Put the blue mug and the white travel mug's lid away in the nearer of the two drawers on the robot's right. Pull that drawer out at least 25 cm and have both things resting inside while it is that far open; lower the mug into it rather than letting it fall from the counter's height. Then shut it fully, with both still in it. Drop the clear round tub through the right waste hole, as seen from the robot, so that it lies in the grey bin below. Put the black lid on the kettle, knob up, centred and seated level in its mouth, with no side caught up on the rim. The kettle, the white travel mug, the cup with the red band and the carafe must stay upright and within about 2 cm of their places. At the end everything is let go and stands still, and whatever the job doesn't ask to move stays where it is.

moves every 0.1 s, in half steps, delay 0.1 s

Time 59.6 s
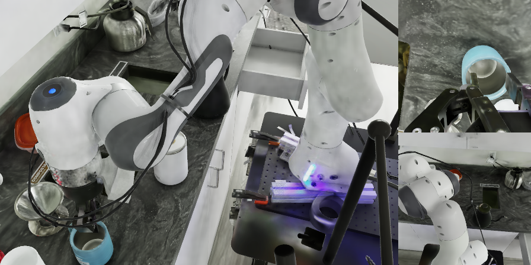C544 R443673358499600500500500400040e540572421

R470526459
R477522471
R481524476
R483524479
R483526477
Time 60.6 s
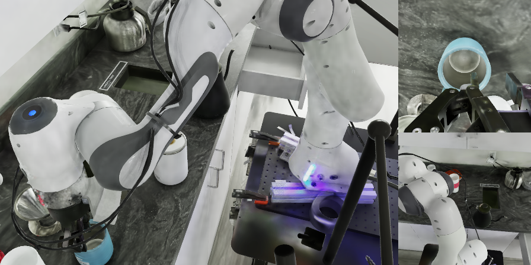C544 R439676350499600500500500400040e534577418

R489520493
R491518494
R493518494
R493518494
R495514497
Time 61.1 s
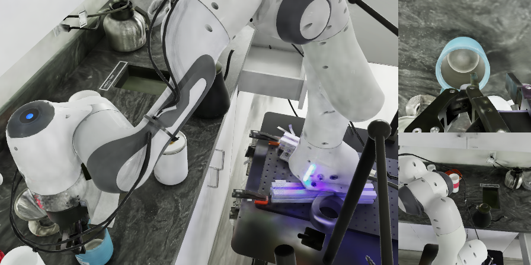C544 R439677350500600500499500400040e533578417

R497508497
hold
R500496500
R502494501
R502496501
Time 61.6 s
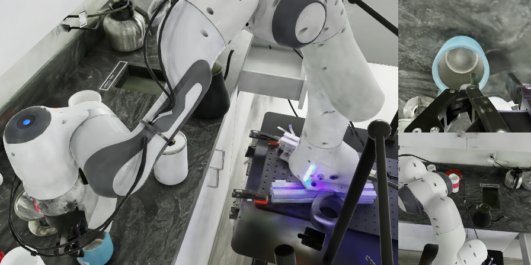C544 R438679349500600500498500400040e532580417

R503498503
R503498503
R503498503
R503498503
R503498503
R503498503
R503498503
R503498503
R503498503
R503498503
R503498503
R503500503
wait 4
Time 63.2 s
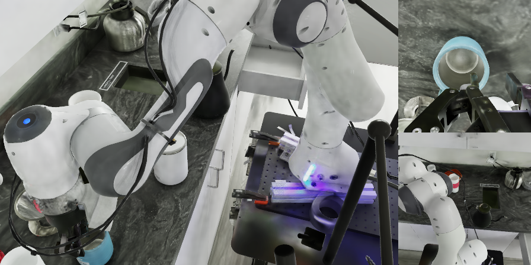C544 R438678349501600500499500400040e532580417

hold
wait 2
R498530501
R497560503
R495572503
R490576499
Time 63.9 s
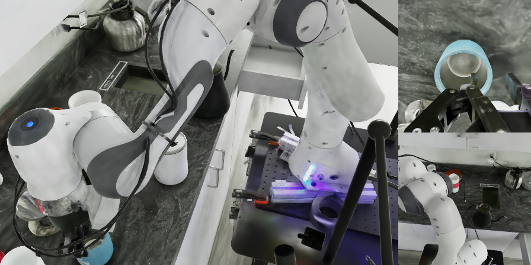C544 R439681350501600501499501400040e532580417

R487572494
R486556492
R484542490
R484526490497500503460
R484516490497500503460
